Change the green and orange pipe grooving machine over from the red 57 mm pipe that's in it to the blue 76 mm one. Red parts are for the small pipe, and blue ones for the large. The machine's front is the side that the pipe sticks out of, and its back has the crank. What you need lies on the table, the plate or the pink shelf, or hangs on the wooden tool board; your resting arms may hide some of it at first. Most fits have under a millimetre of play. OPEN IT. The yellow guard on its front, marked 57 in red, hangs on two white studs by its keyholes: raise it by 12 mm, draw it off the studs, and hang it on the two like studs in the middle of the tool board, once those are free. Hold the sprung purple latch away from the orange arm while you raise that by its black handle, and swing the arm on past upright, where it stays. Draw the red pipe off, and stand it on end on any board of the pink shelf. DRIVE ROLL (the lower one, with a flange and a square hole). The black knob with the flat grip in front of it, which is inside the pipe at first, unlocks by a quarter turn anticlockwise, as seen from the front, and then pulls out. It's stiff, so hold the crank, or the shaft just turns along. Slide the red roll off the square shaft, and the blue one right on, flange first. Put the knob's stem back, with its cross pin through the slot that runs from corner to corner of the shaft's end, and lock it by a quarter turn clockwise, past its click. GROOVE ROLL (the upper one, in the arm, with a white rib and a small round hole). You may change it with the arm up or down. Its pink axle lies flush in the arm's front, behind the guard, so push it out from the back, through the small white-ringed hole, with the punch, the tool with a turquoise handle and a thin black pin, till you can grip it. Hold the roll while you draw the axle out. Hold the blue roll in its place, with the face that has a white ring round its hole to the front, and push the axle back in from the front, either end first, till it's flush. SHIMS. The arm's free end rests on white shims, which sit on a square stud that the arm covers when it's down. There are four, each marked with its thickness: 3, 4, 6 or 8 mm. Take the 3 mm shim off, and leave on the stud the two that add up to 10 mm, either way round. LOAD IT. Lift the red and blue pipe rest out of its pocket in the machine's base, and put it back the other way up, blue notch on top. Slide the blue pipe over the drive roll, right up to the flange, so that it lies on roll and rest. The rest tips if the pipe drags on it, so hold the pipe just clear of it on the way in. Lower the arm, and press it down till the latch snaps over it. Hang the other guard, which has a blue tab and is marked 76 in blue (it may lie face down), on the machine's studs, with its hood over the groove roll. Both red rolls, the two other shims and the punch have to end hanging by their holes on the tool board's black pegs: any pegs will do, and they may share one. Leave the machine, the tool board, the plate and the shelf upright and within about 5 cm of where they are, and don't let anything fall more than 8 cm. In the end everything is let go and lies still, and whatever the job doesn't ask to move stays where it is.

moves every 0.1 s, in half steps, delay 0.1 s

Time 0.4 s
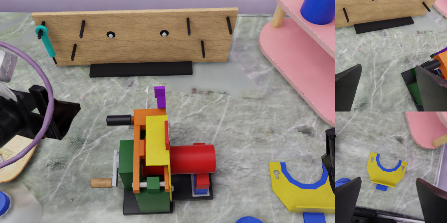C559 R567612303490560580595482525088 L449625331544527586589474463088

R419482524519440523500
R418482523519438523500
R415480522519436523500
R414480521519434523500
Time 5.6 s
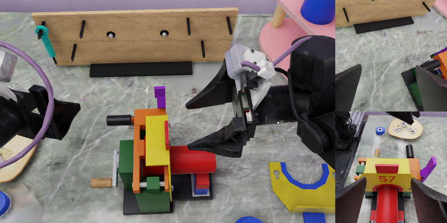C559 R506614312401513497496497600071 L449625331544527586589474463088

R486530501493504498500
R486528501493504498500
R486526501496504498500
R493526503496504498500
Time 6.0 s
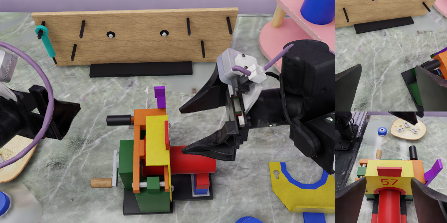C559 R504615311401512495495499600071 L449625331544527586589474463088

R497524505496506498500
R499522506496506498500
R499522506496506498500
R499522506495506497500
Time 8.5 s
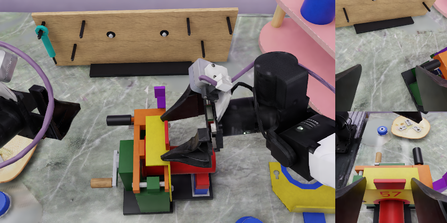C559 R496621310401514496496502600071 L449625331544527586589474463088

R500494503
R500494503
R500494503
R500494503
R500494503
R500494503
R500494503
R500494503
R500494503
R500494503
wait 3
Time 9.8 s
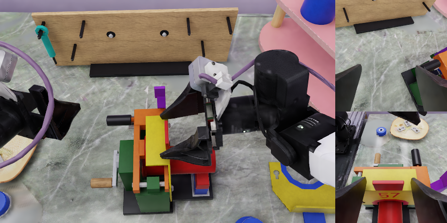C559 R495620311401514496496501600071 L449625331544527586589474463088

hold
hold
R502502499500500500460
R503502500500500500460
R503502500500500500471
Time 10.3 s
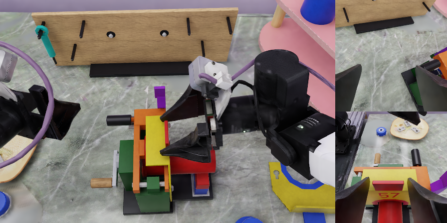C559 R495620311401514496496501600052 L449625331544527586589474463088

R502502499500500500488
R500502497500498500488
R500502497500498500488
R502498499
R500492497
R499486496
R499480496
R499482496
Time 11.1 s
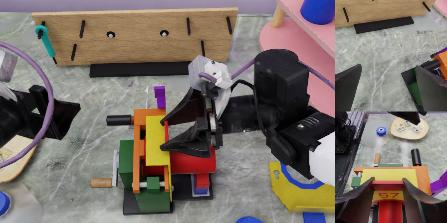C559 R495620311401514496496501600044 L449625331544527586589474463088

R500484497
R500484497
R500482497
R500482497
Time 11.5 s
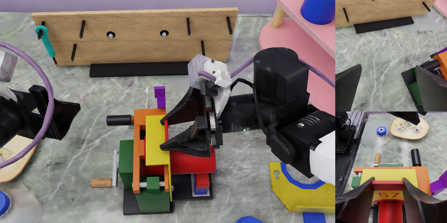C559 R495619311401515496496502600044 L449625331544527586589474463088

R500482497
R500482497
R499482496
R499484496
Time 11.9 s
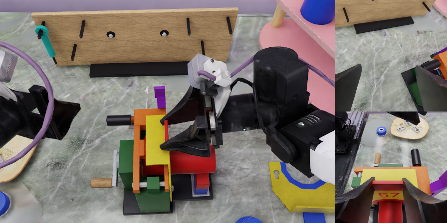C559 R495619311401515496496502600044 L449625331544527586589474463088

R499484496
R500486497
R500486497
R500488497
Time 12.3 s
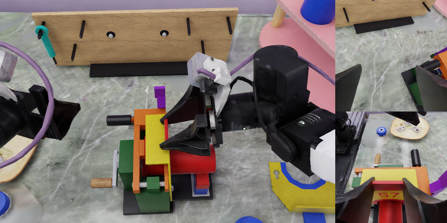C559 R495619311401515496496502600044 L449625331544527586589474463088

R500490497
R500494497
hold
hold
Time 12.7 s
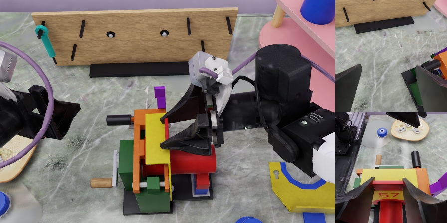C559 R495617311401514496496502600044 L449625331544527586589474463088

hold
R503506500498500501490
R506514498
R508510501501500502490
R509506505505500503490
R512508496503496503490
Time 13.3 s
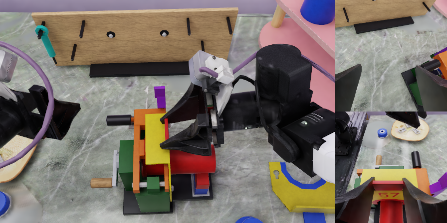C559 R495617311401514496496502600044 L449625331544527586589474463088

R513512487497492503490
R514520492493496498490
R516528495491502495490
R515524503493506495490
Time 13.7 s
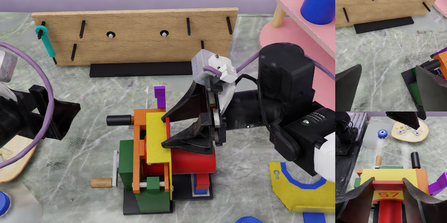C559 R496617311401513495495501600044 L449625331544527586589474463088

R516522510499508496490
R514516504502504499490
R513510500504500502490
R514512492501496502490
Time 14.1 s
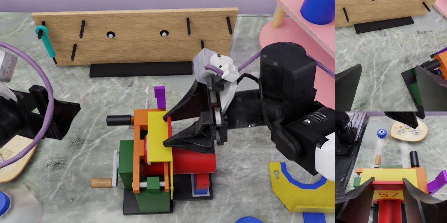C559 R497617311401513496496502600044 L449625331544527586589474463088

R514514486497494500490
R513514484497494500490
R508508494499498498490
R504504502500504497490
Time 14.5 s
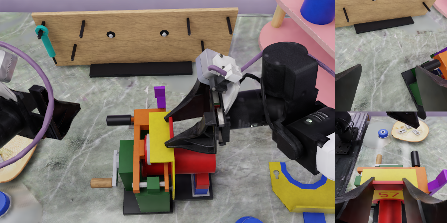C559 R497616311401513494494501600044 L449625331544527586589474463088

R501504502
R503504503
R503504503
R503504503
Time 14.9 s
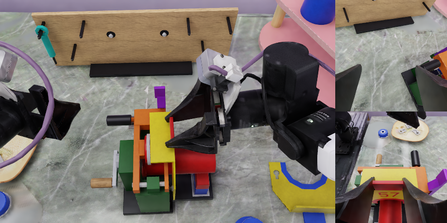C559 R498616311401513495495501600044 L449625331544527586589474463088

R503504503
R503504503
R503504503
R501506504
R500506503
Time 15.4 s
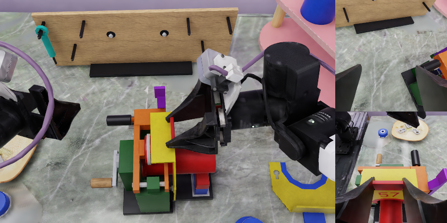C559 R498616311401513495495502600044 L449625331544527586589474463088

R501506504
R500504503
R500504503
R498504501
